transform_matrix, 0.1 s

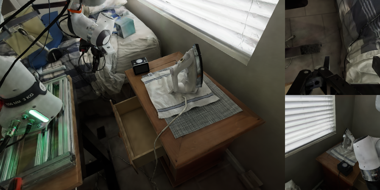R 228 328 331, -51 22 -83, 25 96 9, 74. Camera 276 -504 832, 18 65 -73, 90 -42 -15
matrix: -0.821 0.251 -0.514 0.228 0.160 0.963 0.216 0.328 0.549 0.095 -0.830 0.331; gripper: 0.074

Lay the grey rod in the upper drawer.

matrix: -0.672 0.202 -0.713 0.176 -0.017 0.958 0.288 0.406 0.741 0.206 -0.640 0.327
